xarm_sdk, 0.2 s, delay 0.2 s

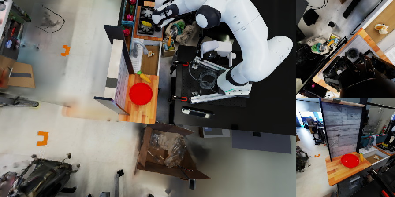R 511 -477 29, 0 0 -100, 70 72 0, 54. Camera 507 392 1144, 1 -21 -98, -99 -13 2
arm.set_servo_cartesian([510.8, -476.7, 29.2, -180.0, -0.2, 135.8])
arm.set_gripper_position(524)

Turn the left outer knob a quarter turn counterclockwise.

arm.set_servo_cartesian([508.6, -475.7, 29.2, -180.0, -0.2, 135.8])
arm.set_gripper_position(88)
